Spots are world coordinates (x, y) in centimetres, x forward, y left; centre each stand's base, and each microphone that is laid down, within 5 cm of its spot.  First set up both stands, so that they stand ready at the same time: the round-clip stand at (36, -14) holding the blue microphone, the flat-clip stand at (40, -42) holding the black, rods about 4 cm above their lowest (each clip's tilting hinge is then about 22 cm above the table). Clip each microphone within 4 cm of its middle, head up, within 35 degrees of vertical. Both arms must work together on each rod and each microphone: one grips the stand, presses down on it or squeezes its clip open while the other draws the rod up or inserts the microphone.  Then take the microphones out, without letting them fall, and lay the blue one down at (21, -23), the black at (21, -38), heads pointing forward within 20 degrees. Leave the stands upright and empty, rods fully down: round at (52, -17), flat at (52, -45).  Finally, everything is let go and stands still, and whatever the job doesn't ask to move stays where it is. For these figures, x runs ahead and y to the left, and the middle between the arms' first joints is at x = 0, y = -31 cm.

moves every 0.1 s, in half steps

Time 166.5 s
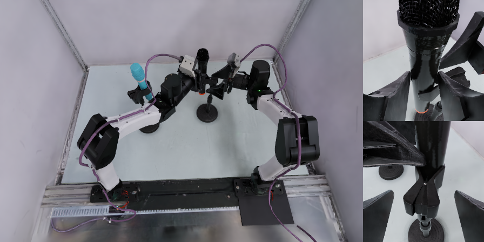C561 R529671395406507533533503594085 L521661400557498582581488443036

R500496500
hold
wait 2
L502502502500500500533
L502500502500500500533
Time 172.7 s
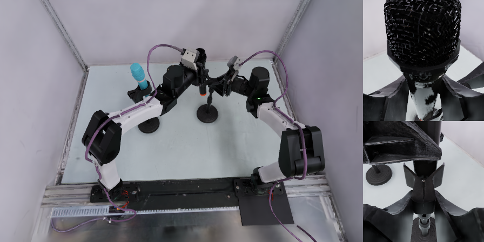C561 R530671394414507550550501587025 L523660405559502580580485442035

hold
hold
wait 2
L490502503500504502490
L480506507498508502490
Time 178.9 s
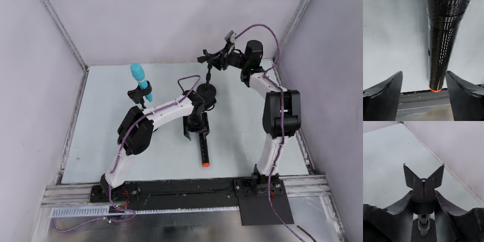C561 R531671430413505549549500587025 L518720353510599501599490506057

R500508500 L504504502
R500508500 L504504502
R500508500 L504504502
R500508500 L504504502
R502508500 L504504502
R500508500 L504504502
R500508500 L504504502
R500508500 L504504502
R502562492472502497490 L504504502
R505616486450502495490 L504502502
R505656476434502493490
R508698464418504492490
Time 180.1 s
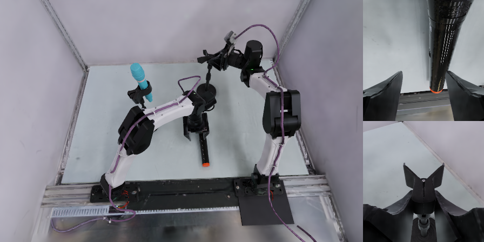C561 R531672430413507549549500587025 L518720353510600500599490506057

R508730454408504491490 L502496502
R509756442402506493490
R509748440406506495490
R507728438410506499490
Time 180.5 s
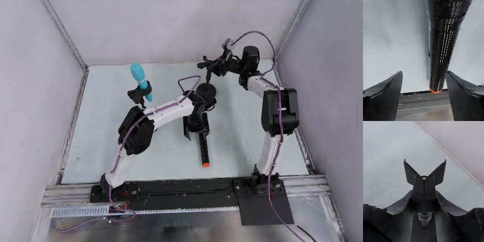C561 R531682430414512550550502586026 L518720353510600501599490506057

R507724434412504499490
R507732434412504499490
R508722432412504499490
R510720432410504497490
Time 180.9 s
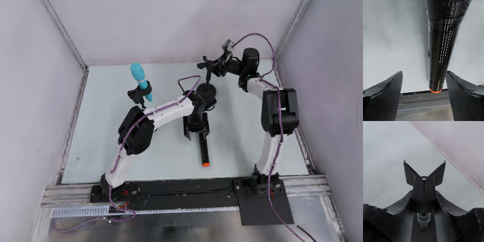C561 R531682430414508550551499586025 L518720353510599501599490506057

R508720432408502497490
R510720432406502497490
R510720432406502497490
R510720432406502495490
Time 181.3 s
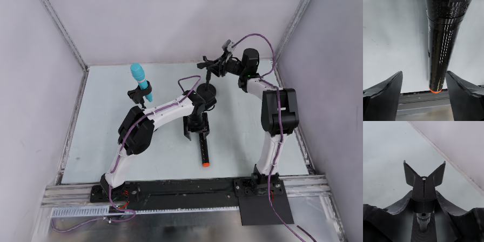C561 R531682430414508550551499586025 L518720353510599501599490506057

R507666452428502498490
R503612472452500501490
R501570482468500502490
R500542492480498503490
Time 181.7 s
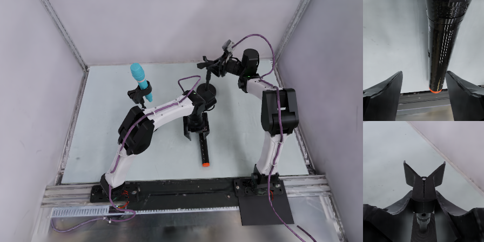C561 R531682430414507551551499586025 L518720353510599501599490506057

R500524494488498503490
R500504498496498504490
R500506498494496504490
R500508496494496504490
R498508496494496504490
R498508496494496504490
R498508496494496504490
R500508496494496504490
R500508496494496504490
R500508496494496504490
R500508496494498504490
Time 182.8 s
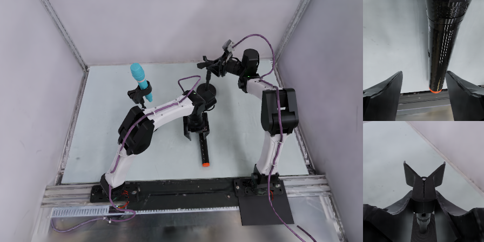C561 R531682430414506550551499586025 L518720353510599501599490506057

R498508496494498502490
R498508496494498502490
R498508496494498502490
R498508496494498502490
R498504496496498502540 L504480500516516493528
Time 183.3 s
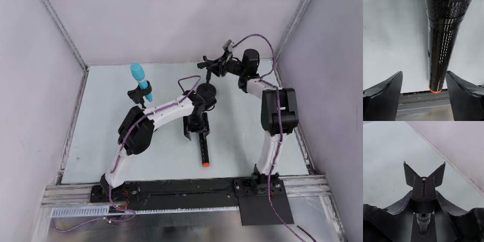C561 R531682430414506550550500586027 L518720353510599501599490506061

R498500496496498500540 L508462500533532488528
R498500496498498500540 L493422472545550480521
R498474498508498500524 L479382443555562475500
R494434500522498501520 L450358425560566469500
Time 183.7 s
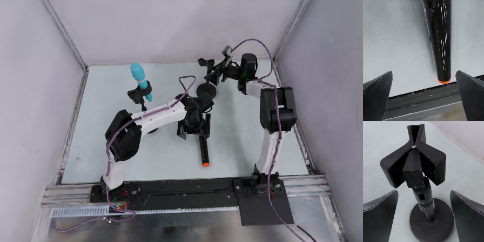C561 R533693429415515550552513585079 L515710348520597513597482485085

R490414503530496504513 L428356428562564463500
R486410499532492504500 L393386446560556465500
R484406497534490504500 L376414463560548467500
R499410484534488504500 L375442481560542465500
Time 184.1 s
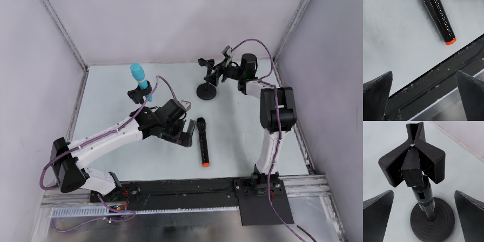C561 R533694429415515550552513584085 L497690337544584531585472455085

R514412469534484502500 L380458492560538463500
R545412452528488501500 L392468506566532459500
R567404441526494499500 L403470513572530458500
R542358434536494498485 L420462530580526458500
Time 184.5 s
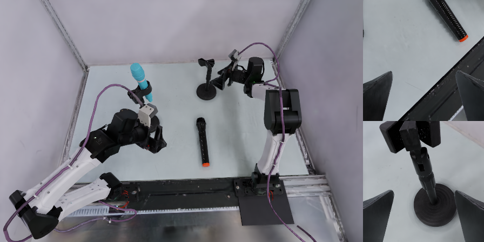C561 R540696425415517549552518583085 L477685336560564547576471442085

R504322428544488494485 L436450543588524461500
R440310421548478495489 L445432559592522471500
R399320411548472493500 L448420569591522479500
R363354407540468494500 L452414576583524488500
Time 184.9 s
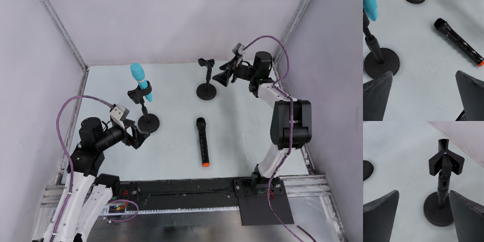C561 R536676414413513547548508587071 L460676347566527570575484436085

R351380408534468494500 L454410576576528494500
R350400418530472496500 L454434580554528499500
R354402424530476498500 L450460583536524500500
R354394428532478500500 L458478568522520501500
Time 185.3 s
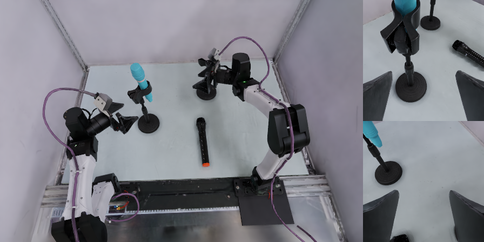C561 R512675400407518531533509594071 L449671362569512572572491432085

R351380432536478504500 L471474549518516501500
R353374434536480508500 L491468522520514505500
R357378436533480512500 L502468506520510505500
R369388439531482514500 L506480500516508505500
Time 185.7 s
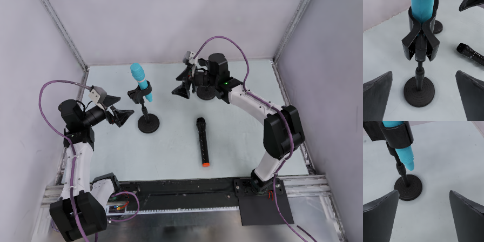C561 R489668388404518520521503598071 L446669367572509569570493429085

R379398444527482513500 L504488500512506505500
R408404457525486515500 L504492500510506505500
R432402468525488517500 L504492500508504502500
R461406482525494517500 L502494500508504502500
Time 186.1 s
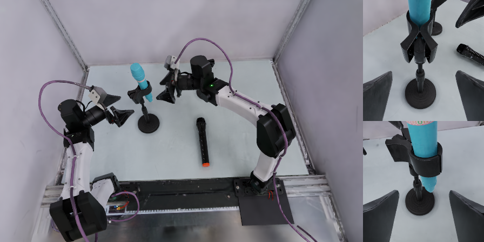C561 R476666381403519513513502599071 L446668366573507568569496427085

R478408491523496517500 L502496502
R484410495523498517500
R486410495523496519500 L500504500
R486410495523496519500 L500506500
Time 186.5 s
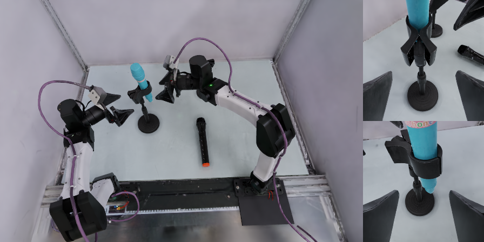C561 R476666381403519514514501599071 L446667367573506568568499426085

R486410495523496519500 L500506500
R488416493523496517500 L500506500
R490434493519496515500 L500506500
R494456492513496511500 L500506500
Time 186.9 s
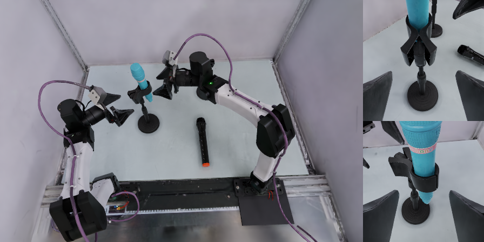C561 R474659382402513514513496599071 L446667367574506568568499426085

R500470492510498507500 L500506500
R502478494506498504500 L500506500
R504482492 L500506500
R504486492 L500506500
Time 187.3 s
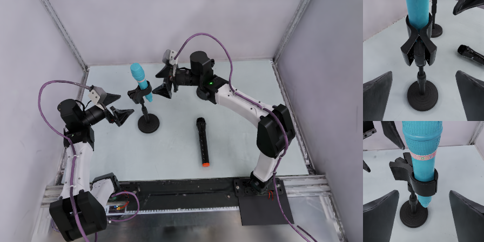C561 R473656382401510514513494599071 L446667367574506568568499426085

R502490494 L500506500
R502496496 L500506500
L500506500
R500506500 L500504500
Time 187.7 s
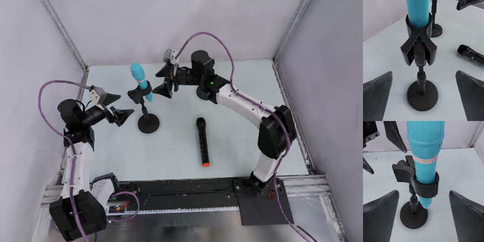C561 R474655381401509513512493599071 L446667367574506567568499426085

R500506502
R500506502
R500506502
R500506502
R500506502
R500506502
R500506502
R481506511498504498500 L499500528504490500500
R463506518496508496500 L497496558508480502500
R435508521496506498500 L526502567504488500500
